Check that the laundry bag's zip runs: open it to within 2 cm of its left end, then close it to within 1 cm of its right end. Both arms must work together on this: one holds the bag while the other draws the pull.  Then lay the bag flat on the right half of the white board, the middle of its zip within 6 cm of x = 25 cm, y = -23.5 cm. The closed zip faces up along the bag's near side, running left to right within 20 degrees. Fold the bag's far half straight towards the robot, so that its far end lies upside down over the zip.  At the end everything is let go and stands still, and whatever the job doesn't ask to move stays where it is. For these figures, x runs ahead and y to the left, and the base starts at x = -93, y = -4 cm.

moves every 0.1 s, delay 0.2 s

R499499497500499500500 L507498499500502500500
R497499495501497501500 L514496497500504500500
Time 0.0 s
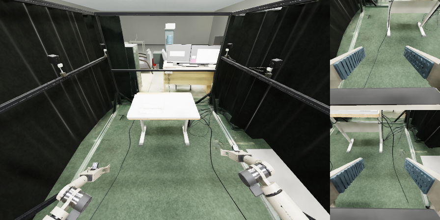C536 R609672369502568574600498499077e618637248 L394697355499569572600500502076e389640233 E500536

R494498490502494501500e525498487 L529492494501508500500
R492497484502492501500e533496483 L541488492501512499500
R489496477503489502500 L551486489501515499500
R485494472505486503500 L557483488501517499500
R484494468505485503500e544485467 L558483488501517499500
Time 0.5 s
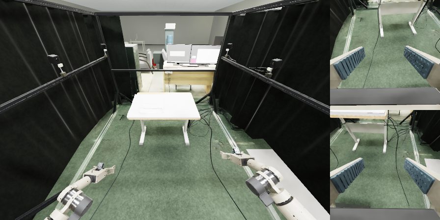C536 R604670362490564576599501512077e628634240 L412691352513568573599499483076e387640232 E500536

R483493465505484503500e551478470 L558483489502517499500
R483494464505483502500 L559483488502517499500
R482494464505483503500 L559482488502517499500
R483494464505483503500e544466483 L558482489501517499500
R483494464505483503500e544461491 L558482489501517499500e499498527
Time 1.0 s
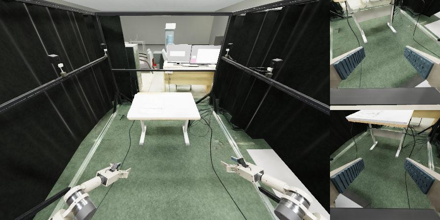C536 R593665343462554575590505543077e649624226 L444682345537565566588498452076e386640237 E500536

R484495464505483502500 L558481489502517499500
R483494465505483502500 L558482488502518499500
R482493465505483503500 L559482489502518499500
R483493465505483503500 L558482489502517499500
R485494467505484503500 L558481489502517499500
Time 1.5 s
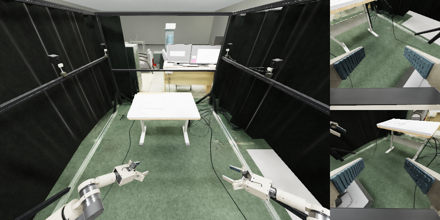C536 R583661324435543563571504570077e667607223 L476672339558563551567498426076e389639251 E500536

R486495470505485502500 L558481489502517500500e530492527
R489496477504488501500 L552483490502515500500e533492521
R491496482503491502500e500500498 L548484491501513498500
R494498488502494501500e497506493 L532489494501509499500
R497500492501497500500 L518493497501505500500e519497502
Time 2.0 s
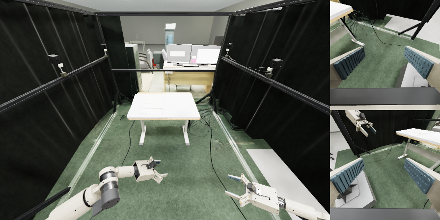C536 R575657309419535547551500586077e674596227 L506663333572560533542500409076e400635264 E500536

R499499497 L509497498e515500496
L503499499
hold
hold
B505499501
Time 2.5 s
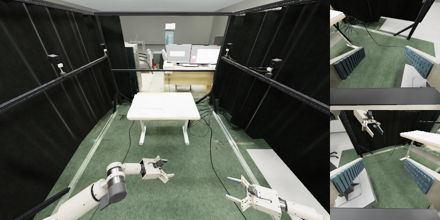C536 R574658308418534546548500587077e673597227 L510661332574560531538501408076e406633267 E500536

B510499504
B514498505
B518497507
B519496507
B520496507
B520496508
B520496508
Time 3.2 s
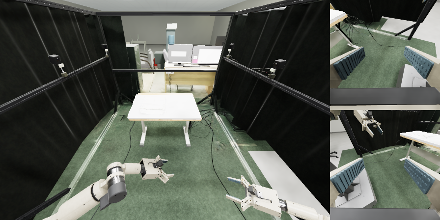C536 R574658308418534546548500587077e673597226 L510661332574560531538501408076e406633266 E500536

B520496508
B520496508
B520496508
B520496507
B520496507
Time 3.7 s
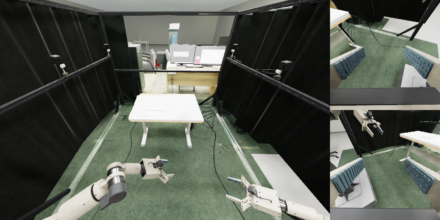C536 R574658308418534546548500587077e673597226 L510662332574560531538501408076e406633266 E500536

B520496507
B519496508
B519496508
B519496508
B520496508
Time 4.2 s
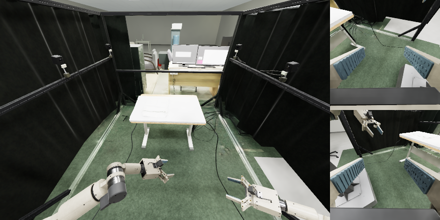C536 R574658308418534546548500587077e673597226 L510662332574560531538501408076e406633266 E500536

B520496508
B520496508
B520496508
B520496507
B520496507
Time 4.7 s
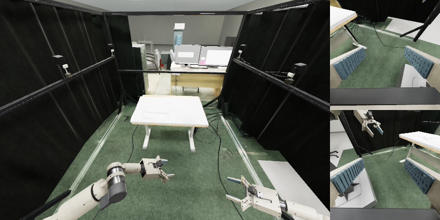C536 R574658308418534546548500587077e673597226 L510662332574560531538501408076e406633266 E500536

B520496507
B520496508
B520496508
B519495508
B519495508
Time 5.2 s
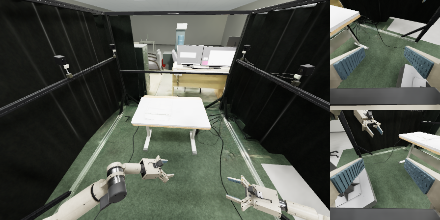C536 R574658308418534546548500587077e673597226 L510662332574560531538501408076e406633266 E500536

B519495507
B520496507
B520496508
B520496508
B520496508
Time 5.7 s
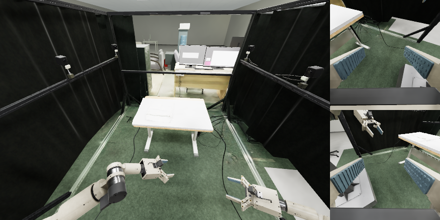C536 R574658308418534546548500587077e673597226 L510662332574560531538501408076e406633266 E500536

B520496508
B520496507
B520496507
B520496508
B519496508
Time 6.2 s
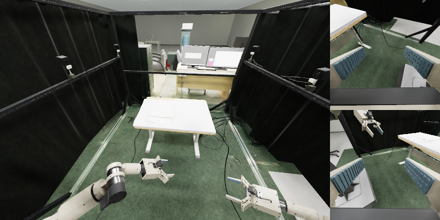C536 R574658308418534546548500587077e673597226 L510662332574560531538501408076e406633266 E500536

B519496508
B519496508
B519495507
B520495507
B520495508
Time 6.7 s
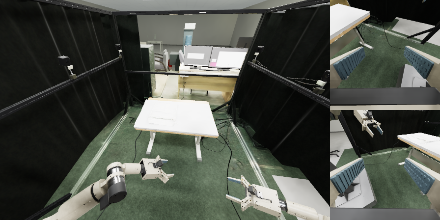C536 R574658308418534546548500587077e673597226 L510662332574560531538501408076e406633266 E500536

B520496508
B520496508
B520496508
B520496507
B520496507
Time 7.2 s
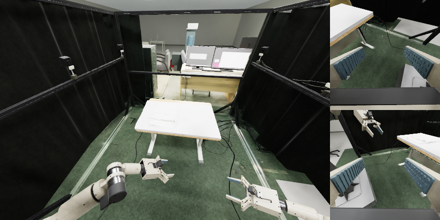C536 R574658308418534546548500587077e673597226 L510662332574560531538501408076e406633266 E500536

B520496507
B519496508
B519496508
B519496508
B520496508
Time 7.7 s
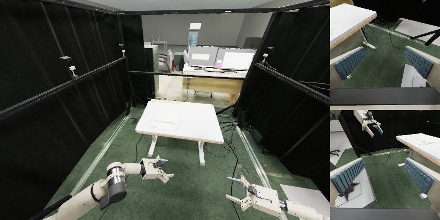C536 R574658308418534546548500587077e673597226 L510662332574560531538501408076e406633266 E500536

B520496507
B520497507
B520497508
B520497508
B520497508
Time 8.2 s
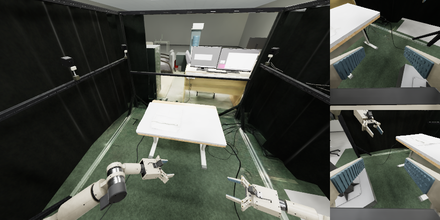C536 R574658308418534546548500587077e673597226 L510662332574560531538501408076e406633266 E500536

B520497508
B520498507
B520498507
B520498507
B520498508
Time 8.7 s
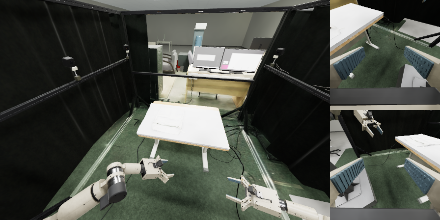C536 R574658308418534546548500587077e673597226 L510662332574560531538501408076e406633266 E500536

B520498508
B520498508
B520498508
B520498507
B520498507
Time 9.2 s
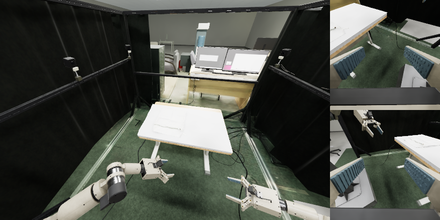C536 R574658308418534546548500587077e673597226 L510662332574560531538501408076e406633266 E500536

B520498508
B520498508
B520498508
B520498508
B520498507
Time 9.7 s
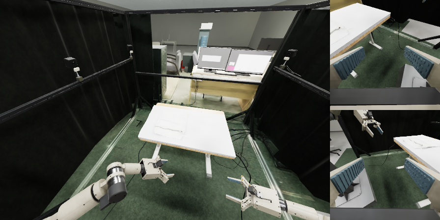C536 R574658308418534546548500588077e673597226 L510662332574560531538501408076e406633266 E500536

B520498507
B520498508
B520499508
B520499508
B520499508
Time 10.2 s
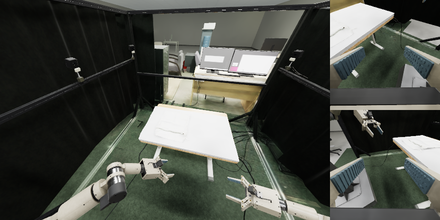C536 R574658308418534546548500588077e673597226 L510662332574560531538501408076e406633266 E500536

B520498508
B520498507
B520498507
B520498508
B520498508
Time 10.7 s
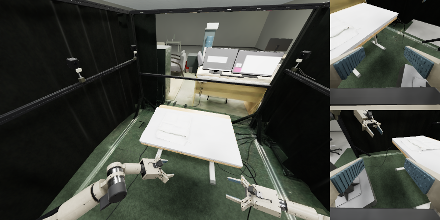C536 R574658308418534546548500588077e673597226 L510662332574560531538501408076e406633266 E500536

B520498508
B520498508
B520498507
B521498507
B521498508
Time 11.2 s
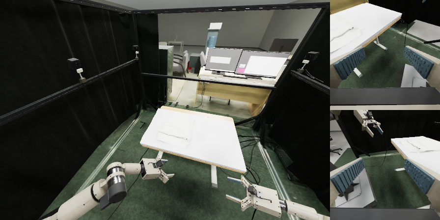C536 R574658308418534546548500588077e673597226 L510662332574560531538500408076e406633266 E500536

B521498508
B520498508
B520498508
B520498507
B520498507
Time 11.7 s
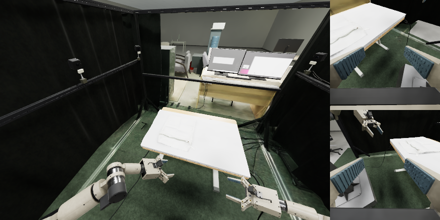C536 R574658308418534546548500588077e673597226 L510662332574560531538500408076e406633266 E500536

B520498508
B520498508
B520498508
B520498508
B520498507
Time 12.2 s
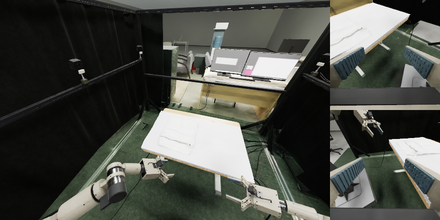C536 R574658308418534546548500588077e673597226 L510662332574560531538500408076e406633266 E500536

B520498507
B520498508
B520498508
B520498508
B521498508
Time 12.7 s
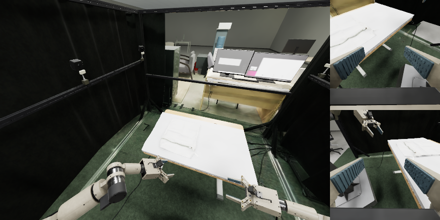C536 R574658308418534546548500588077e673597226 L510662332574560531538500408076e406633266 E500536

B521498507
B521498507
B520498508
B520498508
B520498508
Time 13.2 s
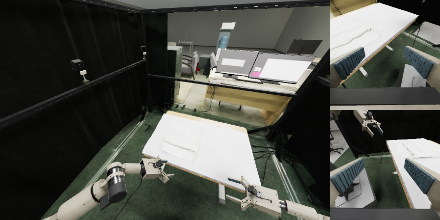C536 R574658308418534546548500588077e673597226 L510662332574560531538500408076e406633266 E500536

B520498508
B520498507
B520498507
B520498508
B520498507
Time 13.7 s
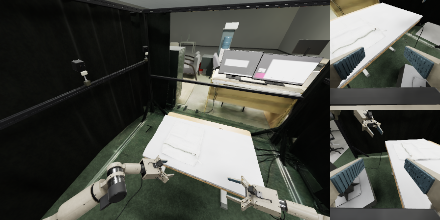C536 R574658308418534546548500588077e673597226 L510662332574560531538500408076e406633266 E500536

B520497508
B520497508
B520497508
B521498508
B521498507
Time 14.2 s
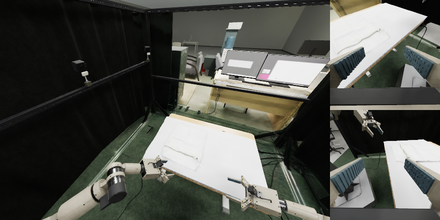C536 R574658308418534546548500588077e673597226 L510662332574560531538500408076e406633266 E500536

B521498507
B520498507
B520498508
B520498508
B520498508
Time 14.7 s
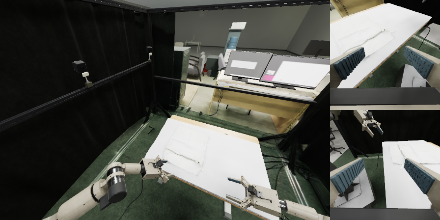C536 R574658308418534546548500588077e673597226 L510662332574560531538500408076e406633266 E500536

B520498508
B520498507
B520498507
B520498508
B520498508
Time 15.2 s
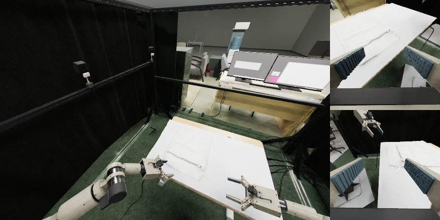C536 R574658308418534546548500588077e673597226 L510662332574560531538500408076e406633266 E500536

B521497508
B521497508
B521497508
B520498508
B520498507
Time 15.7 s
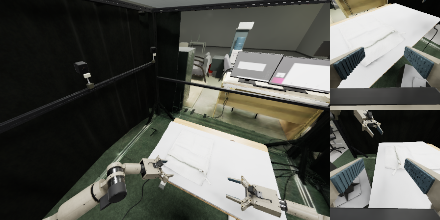C536 R574658308418534546548500588077e673597226 L510662332574560531538500408076e406633266 E500536

B520498508
B520498508
B520498508
B520498508
B520498507
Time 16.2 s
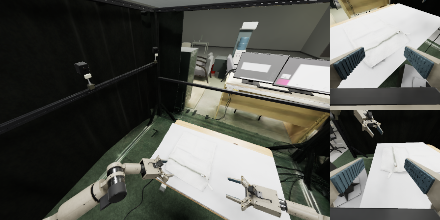C536 R574658308418534546548500588077e673597226 L510662332574560531538500408076e406633266 E500536

B520497507
B521497507
B521497508
B521498508
B520498508
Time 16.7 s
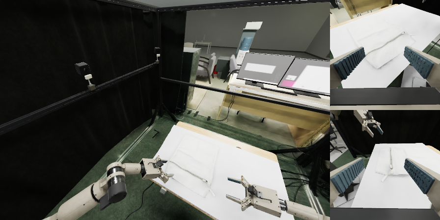C536 R574658308418534546548500588077e673597226 L510662332574560531538500408076e406633266 E500536

B520498508
B520498507
B520498507
B515498505
B511499504
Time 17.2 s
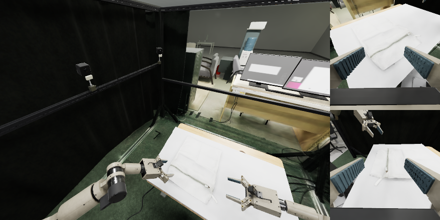C536 R574658308418534546548500588077e673597225 L510662332574560531538500408076e406633266 E500536

B506499502
hold
hold
hold
E365581
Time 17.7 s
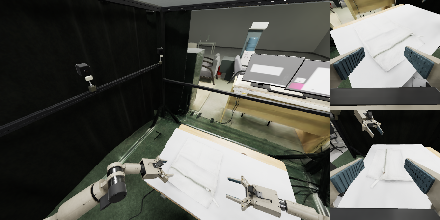C536 R574658308418534546548500588077e673597226 L510662332574560531538500408076e406633266 E495539

E365581
E408538
E473506
hold
hold
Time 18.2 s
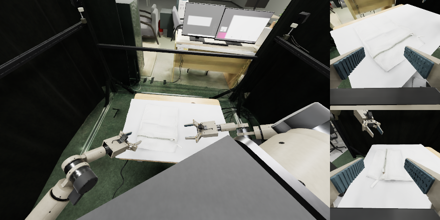C551 R535654332406534504504500600077e660594304 L467658325552560561576500435076e403630219 E473552

R497505499500499498460 L502505500500500500460
R494509499500498496460 L504510500500499500460
R487519499500496491465 L508522500501497499460
R482529498500495486483 L512533501501495498475e530509481
R480530498501495485500 L513537499500495499490e533508481
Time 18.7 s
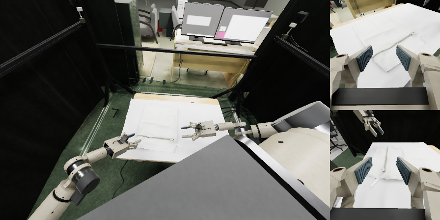C551 R532659331409542500500500600037e656594310 L469663325551559563577501437035e407631216 E473552

R480530498501494485500 L514536499500495499500
R486520500501495490500 L510525499501496499500
R491511502501497494500 L506515499
R495505500 L502507500
hold
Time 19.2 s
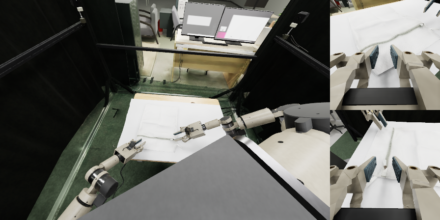C551 R524673330421562494492500600034e645593326 L474678325547557567582500443025e418633210 E473552

hold
hold
R498504500 L500504499
R495507500 L499507498
R491510499 L499508498
R489512499 L499507499
